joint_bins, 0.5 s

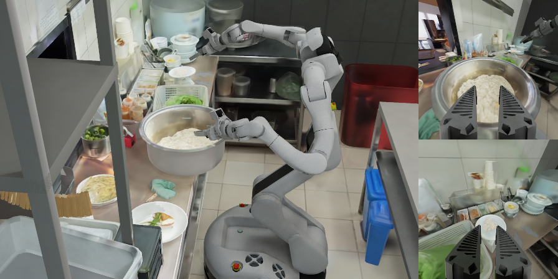R joints -76 -78 16 -102 107 -40 -48, 474 -597 285, 71 -36 -60, -45 -89 0, 43. L joints 87 36 -13 -142 -33 57 -33, 336 95 224, 59 -66 -46, -73 -69 6, 65. Base. Camera 65 2137 1491, 10 -84 -54, -99 -12 0

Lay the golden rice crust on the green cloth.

135 142 129 126 120 115 124 94 36 176 205 174 135 125 85 128 128 128 128
